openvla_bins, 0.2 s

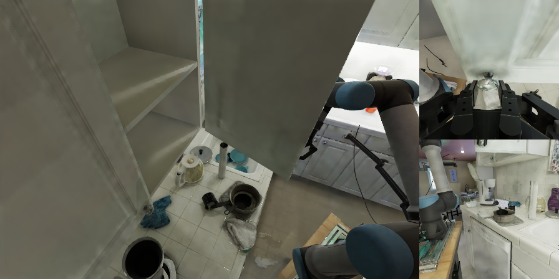R 266 71 732, -44 88 18, -76 -47 45, 30. Camera 1096, 0 -69 -72

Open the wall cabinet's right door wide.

133 123 133 128 123 124 0
